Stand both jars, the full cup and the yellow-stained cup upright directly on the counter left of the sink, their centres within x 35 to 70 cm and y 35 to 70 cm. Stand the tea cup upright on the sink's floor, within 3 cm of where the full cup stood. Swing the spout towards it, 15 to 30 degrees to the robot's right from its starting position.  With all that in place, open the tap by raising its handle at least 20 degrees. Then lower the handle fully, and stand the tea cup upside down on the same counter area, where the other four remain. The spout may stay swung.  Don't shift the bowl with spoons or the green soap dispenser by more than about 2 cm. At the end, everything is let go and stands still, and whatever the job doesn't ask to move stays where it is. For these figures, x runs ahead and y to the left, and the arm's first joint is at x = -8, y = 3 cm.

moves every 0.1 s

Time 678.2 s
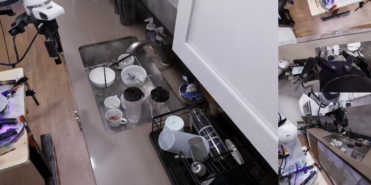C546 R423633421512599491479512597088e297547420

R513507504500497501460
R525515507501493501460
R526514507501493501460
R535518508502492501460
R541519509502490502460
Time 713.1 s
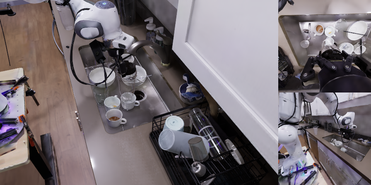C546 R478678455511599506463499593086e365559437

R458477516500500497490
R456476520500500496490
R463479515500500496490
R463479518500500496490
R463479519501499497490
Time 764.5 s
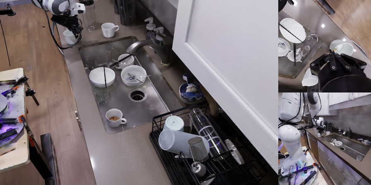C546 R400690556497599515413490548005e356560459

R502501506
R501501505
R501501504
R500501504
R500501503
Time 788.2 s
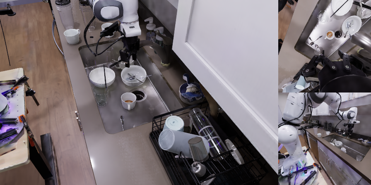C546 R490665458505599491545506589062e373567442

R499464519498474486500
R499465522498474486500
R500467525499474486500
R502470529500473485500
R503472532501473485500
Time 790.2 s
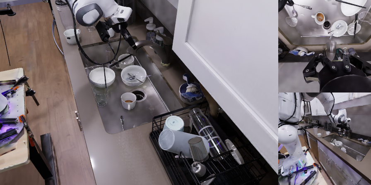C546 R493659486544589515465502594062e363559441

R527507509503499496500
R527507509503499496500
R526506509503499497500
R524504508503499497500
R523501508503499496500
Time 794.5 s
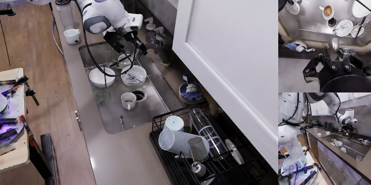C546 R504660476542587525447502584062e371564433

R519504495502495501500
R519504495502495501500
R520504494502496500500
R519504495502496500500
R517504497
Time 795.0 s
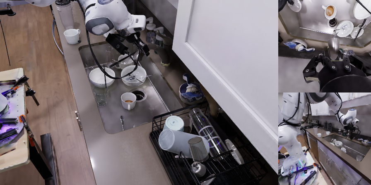C546 R506660474541587528442501581062e373565431

R515504499
R514504500
R513504501
R512504501
R509502500
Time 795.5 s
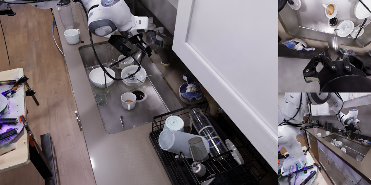C546 R509662474540587529441500581062e375567430

R505500500
R502499500
R499498500
R498498500
R498498500
R497499500
R497499500
R497499499
R497499499
R497499499
R497499499
R497499499
R497499499
R497499499
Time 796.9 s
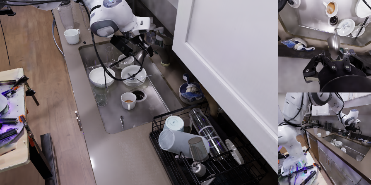C546 R510662474540586530441500581062e376568430

R497500499
R497500499
R498501499
hold
hold
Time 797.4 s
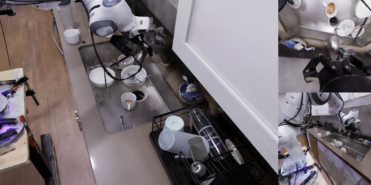C546 R510662474540587530441500581062e376568430

hold
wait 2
R499488499
R497476497
R495463498
R494455498
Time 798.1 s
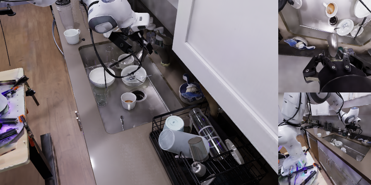C546 R509655473540587530441500581062e374566430

R498461511502506496500
R504470522504511493500
R509482536506515490500
R514490543506518487500
R513496533504514489500
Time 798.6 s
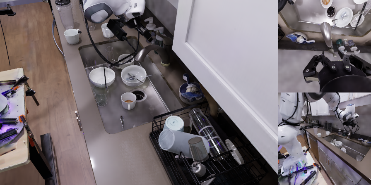C546 R510644483551581529451500587062e369562434

R515496533504515488500
R519493533505516486500
R517495526504513489500
R518501528504510490488
R522505527504509490488
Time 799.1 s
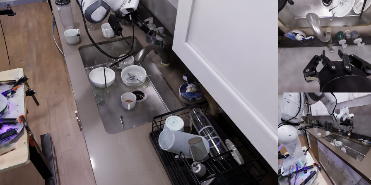C546 R513642492564573523466500594055e369563443

R527511522503507492490
R528515522502504494500
R529515520501501495500
R527511516500501495500
R526510515500500495500
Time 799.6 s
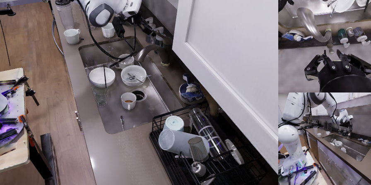C546 R518646495567571521471499596050e372567447

R523509515500500495500
R521508516500500496500
R521509515500500496500
R520509515500500496500
R520510515500500496500
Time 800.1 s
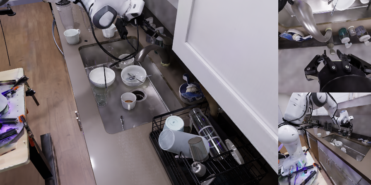C546 R521648496568571521471499596050e375571448

R518508514500499496500
R516506514500499496500
R514504513500499496500
R512503512500499496500
R511503512500499497500
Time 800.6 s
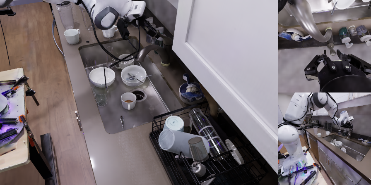C546 R522649496568570521471499596050e376572449

R511503512500499497460
R510504511500500497460
R507503509500500498460
R504502506500500499463
R502500501500500499474
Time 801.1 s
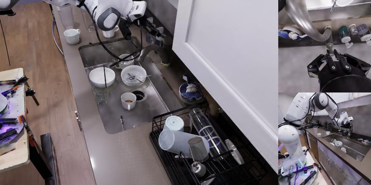C546 R525650499569569522470500595026e378575450

R502500500500501500474
R502500500500501500474
R502500500
R502500500
R502500500
R502500500
R502500500
R502500500
R502500500
R502500500
R502500500
R502500500
R502500500
R502500500
R507496501
R513492503
R518489504
R523486506
R521488505
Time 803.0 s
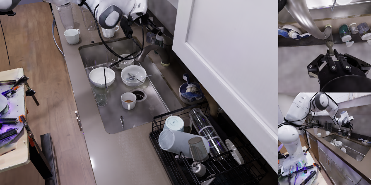C546 R527648500569569521470500596027e379576450

R522489506
R521490505
R521491505
R518493504
R517494504
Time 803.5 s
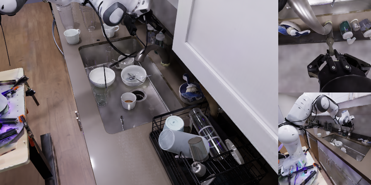C546 R531646501569569521471501596027e381579451

R516495503
R516495503
R516496503
R515496502
R512497501
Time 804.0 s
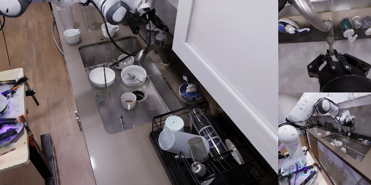C546 R535645502570569521471501596027e383582452

R509498500
R507498500
R506499499
R505499499
R505499499
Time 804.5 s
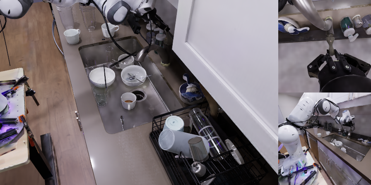C546 R536644503570568521471501596027e384584452

R504499499
R504499498
R503499498
R503499498
R495502496
R487504494
R479508492
R472512490
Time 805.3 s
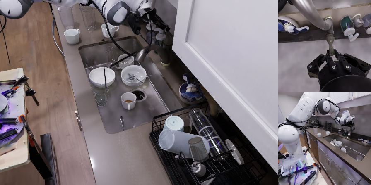C546 R536644503571567521471501596027e384583452

R465517488
R459521486500500504490
R455527486499500506490
R451533485498500507490
R456531486497500508490
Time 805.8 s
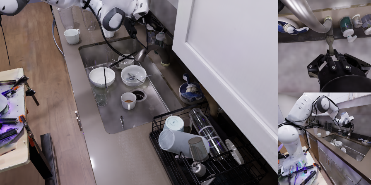C546 R532646502575562523470500596026e381580451

R457535486497500509490
R459537486497500509490
R460539487496500509490
R463537488496500509490
R465538488496500510490
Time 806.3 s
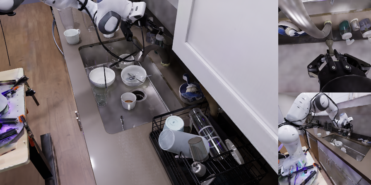C546 R527648501575562524470499595026e379577451

R467539488496500510490
R468540488496500509490
R468541488496500509490
R468542489496501509490
R469543489496501510490
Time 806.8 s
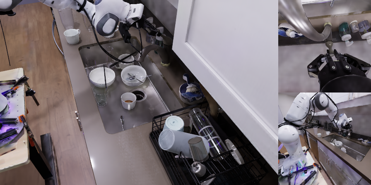C546 R525650500575561524470499596026e379576451

R471541489496500510490
R473539489496500510490
R474538490496500510490
R474538490496500510490
R474538490496500510490
R474538490496500510490
R474538490496500510490
R474538490496500510490
R482525493496500510524
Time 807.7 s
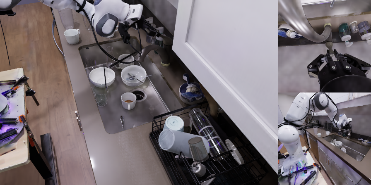C546 R524650500575562524471499596026e378576451

R491512496496500510524
R491512496496500510524
R494504498497500507516
R485498494498500504506
R474495490498500504500
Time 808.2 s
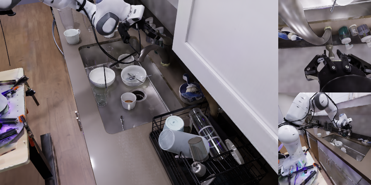C546 R523653500572566522471500596050e378575450

R466490481498495505500
R460484472498490506500
R457480461497485507500
R456479451495481507500
R455484453493481507500
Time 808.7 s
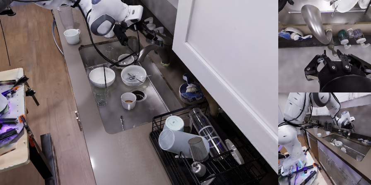C546 R518648489566568530460498592050e376569435

R453496457493480507538
R451508464493479508538
R451516469493479508536
R453523471493479507526
R455528473493478507517
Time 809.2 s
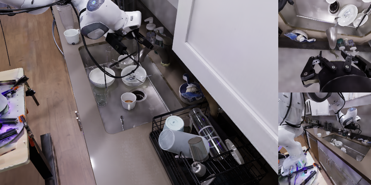C546 R509650473555574539442500582085e372565416

R458532476494479506507
R461536478495478506500
R463539480495478506500
R465539483496478506500
R467540485496478505500
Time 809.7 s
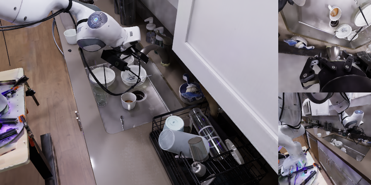C546 R501662460542579544427500568089e371568404

R468541486496477504500
R469541487495477504500
R472542488495477504500
R475542489495477504500
R478542489495477503500
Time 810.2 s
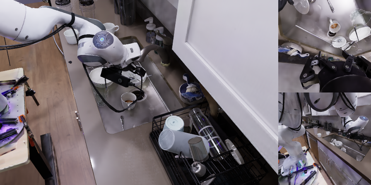C546 R494678453528583548414500550089e373574396

R482530493496482503500
R483531494496482502500
R483534493495481502500
R482540491495479503500
R485532495496483503500
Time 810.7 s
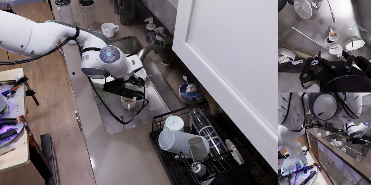C546 R491691447518586548406501535089e377582392

R487534497496482502500
R487537498495481502500
R485541497494479502500
R487531499496483502500
R489532501496483502500
